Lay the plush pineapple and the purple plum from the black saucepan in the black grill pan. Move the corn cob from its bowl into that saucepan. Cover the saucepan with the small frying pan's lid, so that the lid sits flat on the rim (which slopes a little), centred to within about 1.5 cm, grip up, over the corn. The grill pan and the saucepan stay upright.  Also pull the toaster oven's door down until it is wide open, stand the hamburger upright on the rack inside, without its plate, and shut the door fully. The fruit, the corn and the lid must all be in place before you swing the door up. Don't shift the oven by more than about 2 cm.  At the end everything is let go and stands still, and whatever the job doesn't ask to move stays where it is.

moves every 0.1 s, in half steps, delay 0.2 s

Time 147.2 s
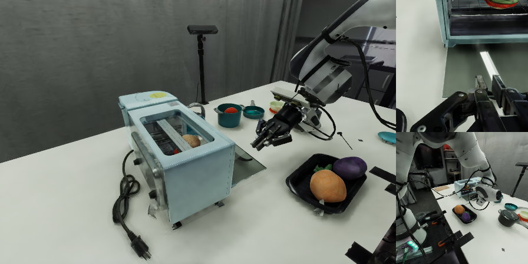C531 R543589379423547457451500587011e626470335

R543554474506498490500
R529566479504498492500
R505564476502498494500
R483560471
R459538466
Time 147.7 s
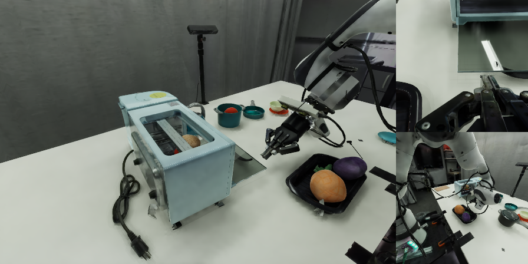C531 R549599376426552458451501587000e626470335

R444518465
R447484472
R457458480
R472436489
R480414491
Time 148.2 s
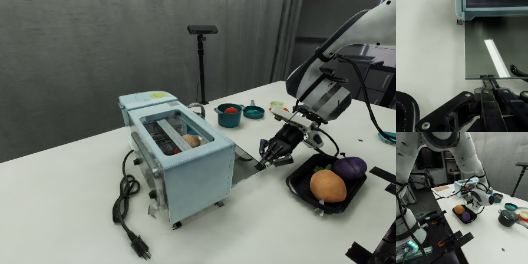C531 R542604370427552457449500586000e623472335

R475392483
R471380473
R464376458
R458380448
R451390440
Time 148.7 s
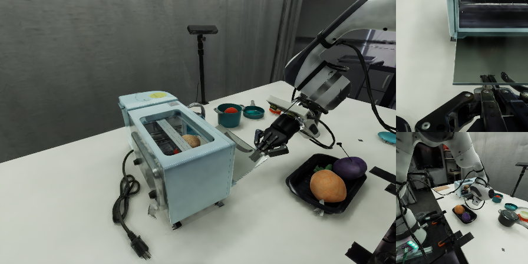C531 R536591371426553458450498587000e623467330

R447402436
R441418433
R437432433
R456452446498504496500
R460464450498504496500
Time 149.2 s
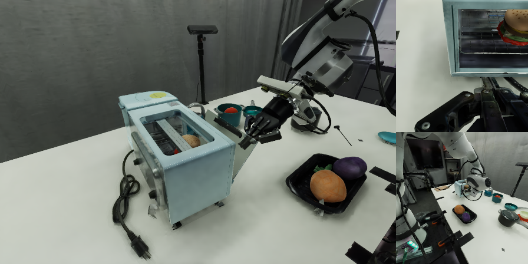C531 R524575364426552457449499586000e623460321

R462472454498504496500
R468478460498504494500
R470480463498504494500
R475482469498504494500
R477484473498504496500
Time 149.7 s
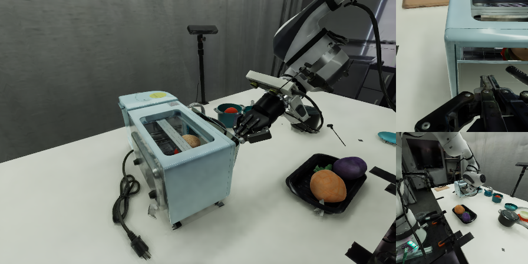C531 R515572357426552457449498586000e621458318

R487486481498506496500
R493488488498506496500
R496488490498504496500
R498488490498504496500
R498488490498504496500
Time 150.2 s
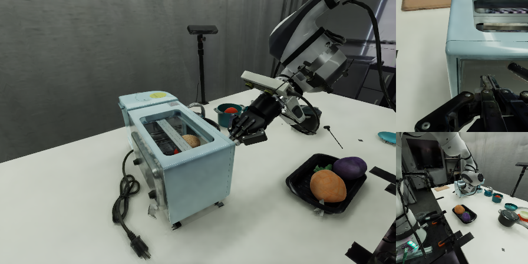C531 R513571355426552457449498586000e621458317

R498488490498504496500
R499488488
R499488488
R524484503
R551482518
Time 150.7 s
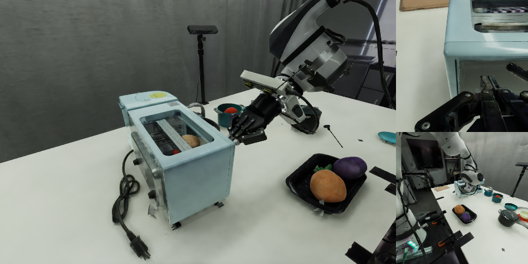C531 R512571355426553458451500587000e621457316

R576462536498500500540
R600446547498498500540
R602432545496496500540
R594426536496496500540
R569448517496496498540
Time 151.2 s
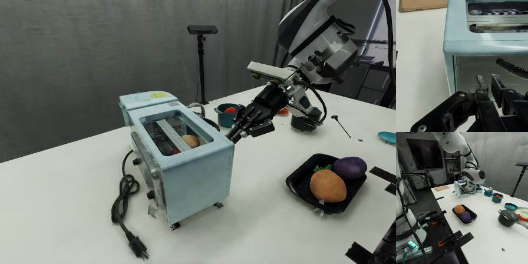C531 R520564361425553460452499588019e625454313

R548474502498496498540
R534494492498494498540
R529506489496494498539
R526510493496494498531
R524508495496494498523
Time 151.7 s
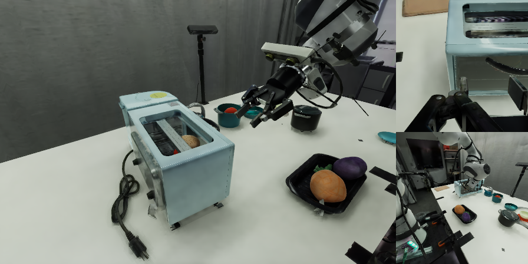C531 R526556364425553461453498588060e630451310

R522506499498496498515
R516502503498498500507
R508500504
hold
hold
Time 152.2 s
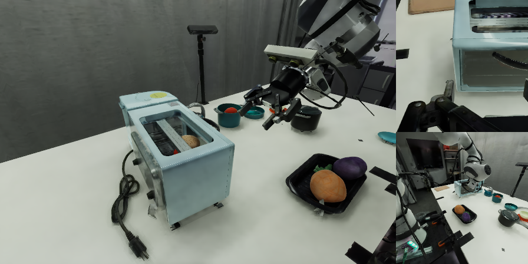C531 R529557363426553458451500587084e630451310

hold
hold
R504506502508490498500
R512512503514482497500
R520518507522470497489
R526522511528462499489
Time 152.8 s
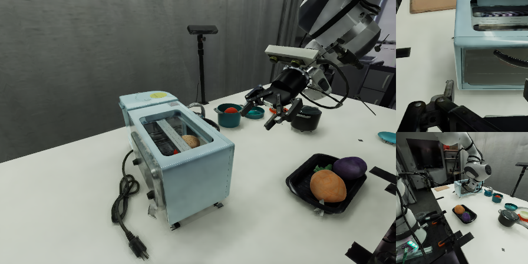C531 R530558363428555457448500586084e630451310

R527526517532456499485
R527530519532454499494
R525534521532452499489
R523536521532450499494
R521538521534450500488
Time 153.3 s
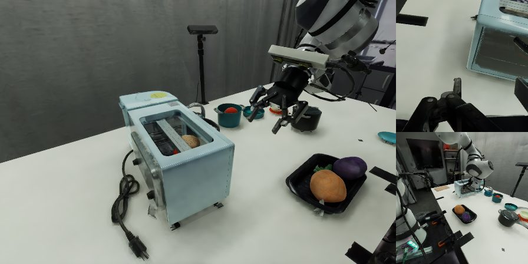C531 R538562363443566452429489569067e630451311

R519538521534450500492
R519536521534450500488
R517536521534450500494
R517536521534450500489
R517538523534450500493
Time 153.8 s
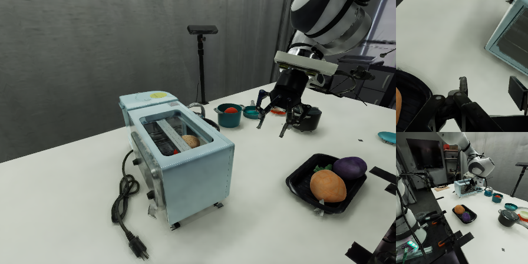C531 R546567364460578451411481542048e629452312

R517540525536450500489
R515540527538450500494
R515540527538450500489
R517542523538450500493
R519542519538450500489
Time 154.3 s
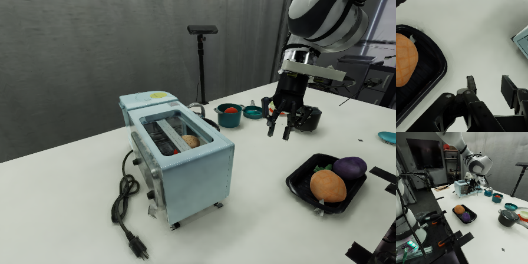C531 R552572367477588458403480510034e628452311

R521540517538450500494
R523536515538450500489
R525532513538448500494
R528526511538448502489
R530524509538448502494
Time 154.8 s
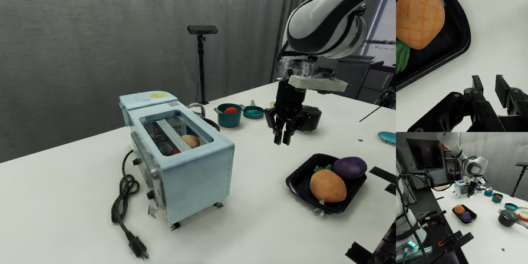C531 R558580370492596472404485478016e627452310

R530526507538448502487
R528528505536448500492
R518520501528460501494
R510520498520470503500
R504518498516476505500
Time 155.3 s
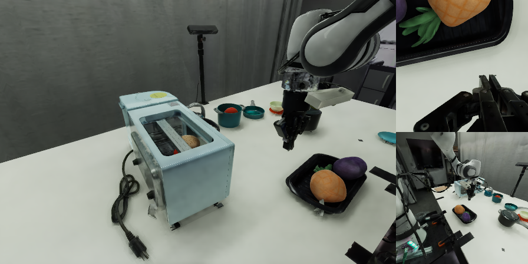C531 R565586372501599489413496450004e628450307

R500518500514480505500
R498516500512482505490
R496516500512484505496
R494516502510484506497
R492516502510484506500
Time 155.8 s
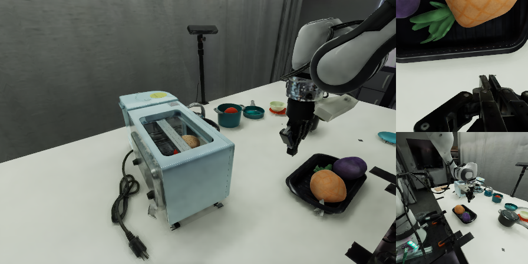C531 R568590371502600495417499444000e628450306

R492516504510484504500
R490512504508486504500
R486508503508490504500
R484504505506490506500
R482502505506492506500
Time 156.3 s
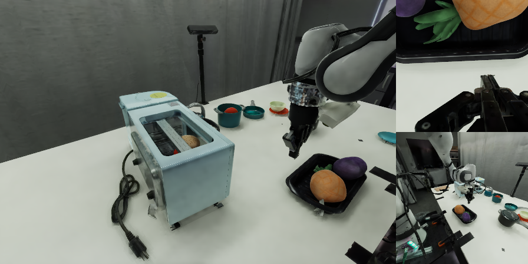C531 R569592371503600497420501440000e628450306

R482502505506492506500
R484502505506492506500
R486504501504492504500
R492504502
R494502502
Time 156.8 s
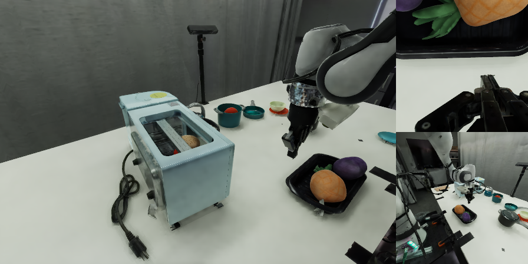C531 R568592371501600500421500438000e628450306

hold
hold
hold
R502532496
R504560490
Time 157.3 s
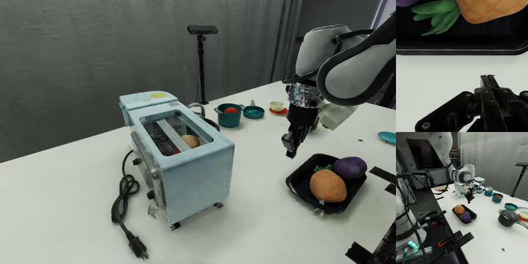C531 R567592372500600500422501437000e627450307

R506572490
R504574490
R506556494
R510538496
R514518495
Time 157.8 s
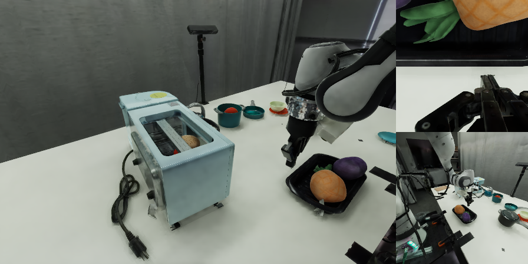C531 R568603370500600500422500437000e624453310

R518506493
R520498491
R523494489
R525492487
R529490485
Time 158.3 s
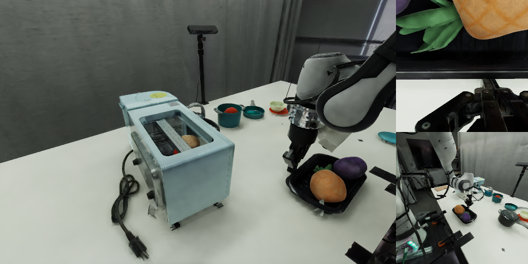C531 R571606369500600500422500437000e623455312

R531488483
R533486483
R527484487
R521482489
R516482493
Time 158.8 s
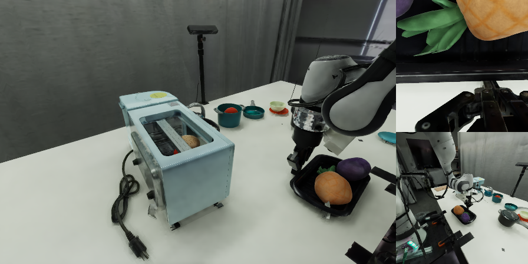C531 R574607368500600500422500437000e623454312

R512482495
R498476502
R486470509
R482442509
R480418509
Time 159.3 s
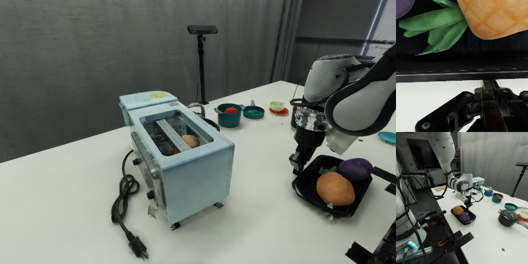C531 R574606368500600501422500437000e625453310

R482386503496502498519
R484362501496502498519
R486350497496502498540
R488348495496502498540
R490366492496500498540
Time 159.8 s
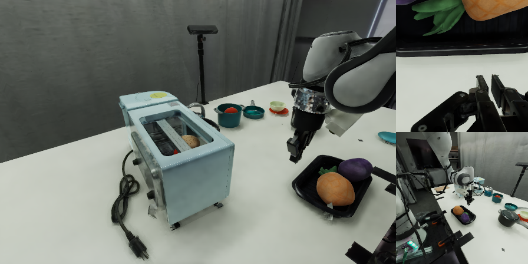C531 R570589371499600502422501437019e630449303

R492386490494500498540
R495426488494500498540
R497460488494500498540
R498482490494500498532
R498492490494500498523
